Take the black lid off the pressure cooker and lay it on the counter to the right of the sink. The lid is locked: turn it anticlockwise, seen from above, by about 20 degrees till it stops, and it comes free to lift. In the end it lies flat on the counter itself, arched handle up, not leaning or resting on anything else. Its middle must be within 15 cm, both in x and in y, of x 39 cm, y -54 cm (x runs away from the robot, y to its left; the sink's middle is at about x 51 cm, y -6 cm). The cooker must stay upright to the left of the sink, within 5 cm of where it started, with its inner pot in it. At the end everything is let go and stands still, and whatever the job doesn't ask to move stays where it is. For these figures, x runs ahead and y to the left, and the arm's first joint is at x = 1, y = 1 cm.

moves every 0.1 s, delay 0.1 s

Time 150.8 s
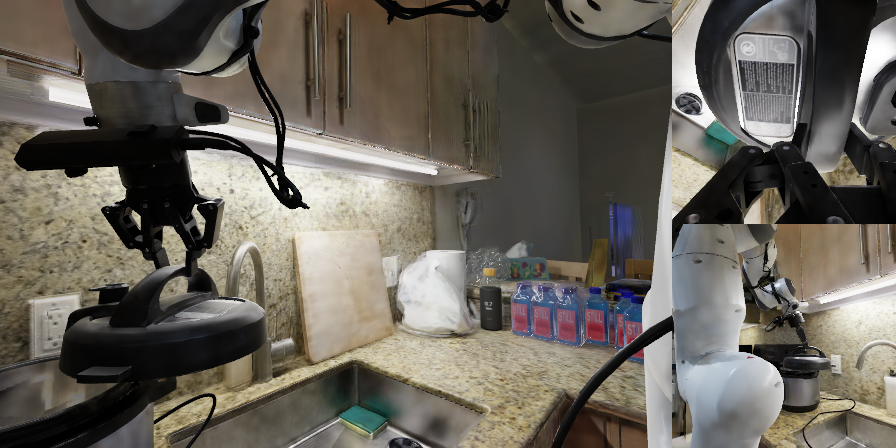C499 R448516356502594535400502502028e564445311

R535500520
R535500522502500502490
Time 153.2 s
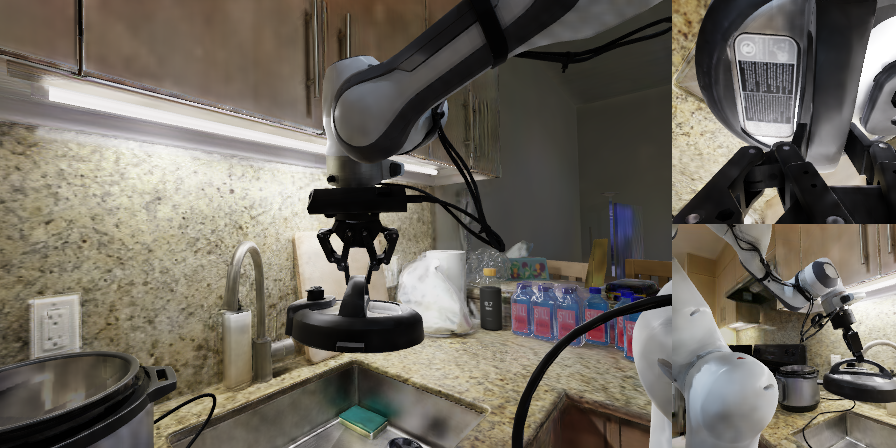C499 R507526396503595532401499512028e591448292

R526501531505499499490
R528501532504499499490
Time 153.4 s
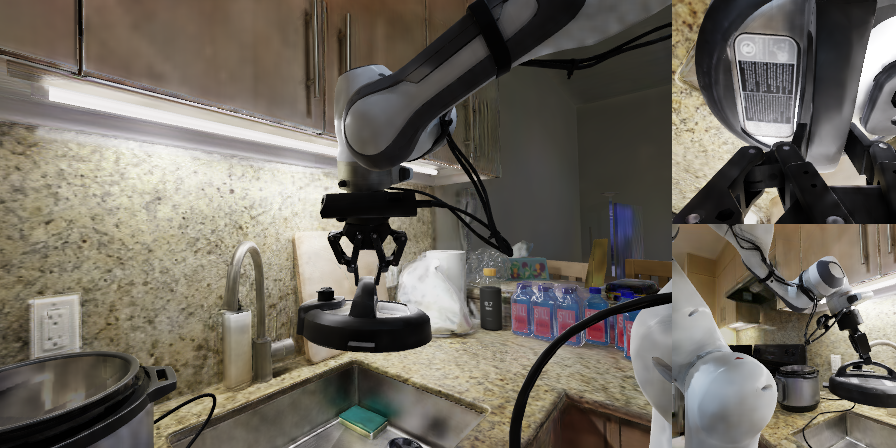C499 R512527400503594533401499512028e592448292

R528502533504499499490
R531503537504500499490
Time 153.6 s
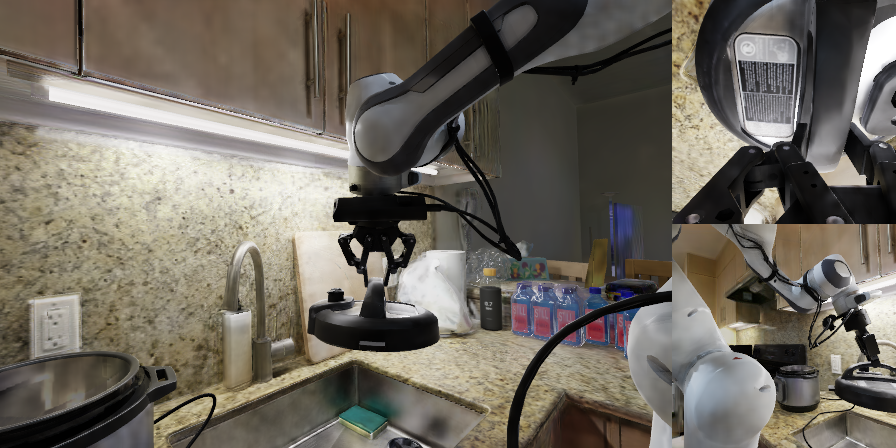C499 R516528404503594533401499513028e592448292

R526502532504500498490
R526504534504500498490
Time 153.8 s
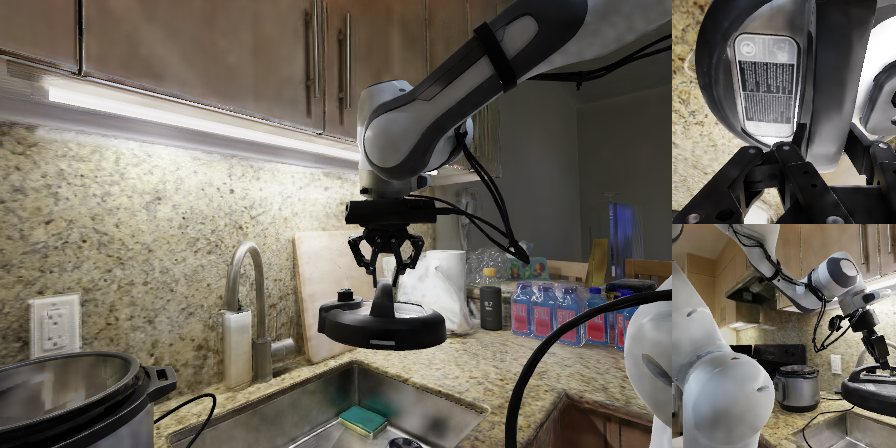C499 R521529408503594533401498513028e592448292

R526505536504499498490
R528507541504499498490
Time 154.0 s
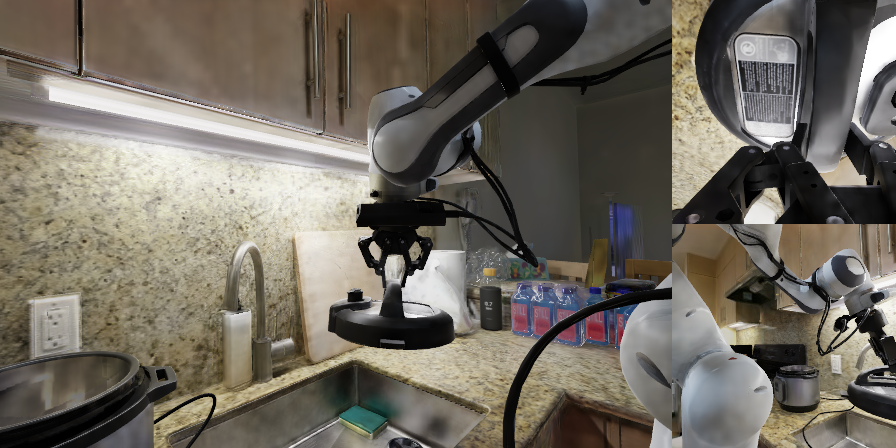C499 R525530411503594533401498514028e592448293

R523506536503499498490
R524507538503500497490
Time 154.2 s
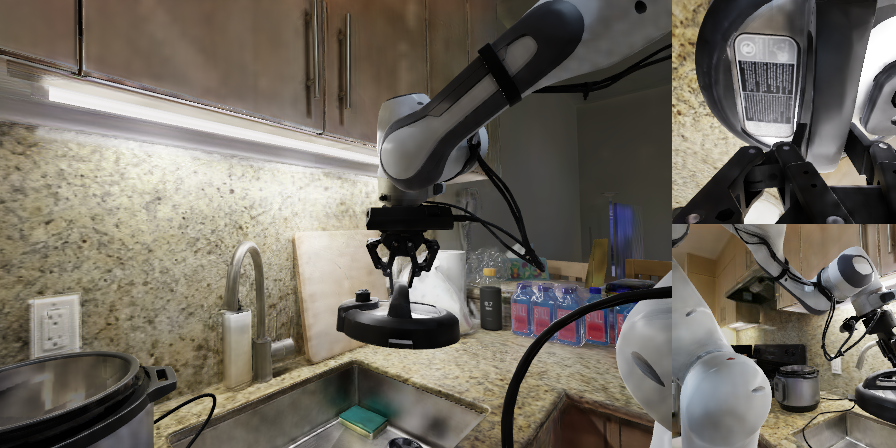C499 R530531415503594534401498515028e591448294

R525508539503500497490
R527508543503500497490
